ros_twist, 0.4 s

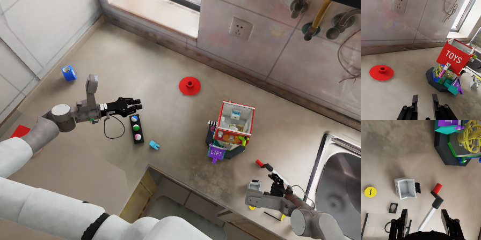R 381 -193 109, 41 30 -86, 84 24 49, 59. L 400 369 208, 69 -70 -17, -62 -70 35, 24. Camera 99 26 1024, 36 19 -91, 47 -88 0

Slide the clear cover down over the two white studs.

right_twist: {linear: {x: -0.081, y: -0.125, z: -0.061}, angular: {x: -0.58, y: 0.75, z: -0.57}}
right_gripper: {position: 0.059}
left_twist: {linear: {x: 0.000, y: 0.000, z: 0.000}, angular: {x: 0.00, y: 0.00, z: 0.00}}
left_gripper: {position: 0.025}
